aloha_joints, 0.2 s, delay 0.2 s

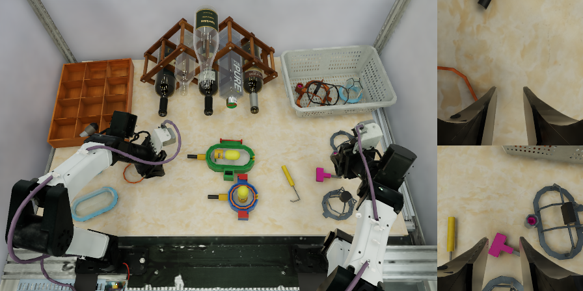R joints -30 45 29 -19 -41 -23, 261 -344 145, 86 25 -44, 26 -97 -4, 34. L joints -12 82 47 -33 33 41, 263 178 66, 20 -60 -78, -87 -47 14, 30. Camera -153 -37 957, 48 4 -87, 0 -100 -4
[-0.203, 1.425, 0.825, -0.579, 0.572, 0.709, 0.34, -0.525, 0.788, 0.506, -0.334, -0.715, -0.401, 0.39]

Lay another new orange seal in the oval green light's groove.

[-0.141, 1.489, 0.941, -0.676, 0.459, 0.706, 0.33, -0.744, 1.078, 0.463, -0.029, -1.045, -0.516, 0.37]
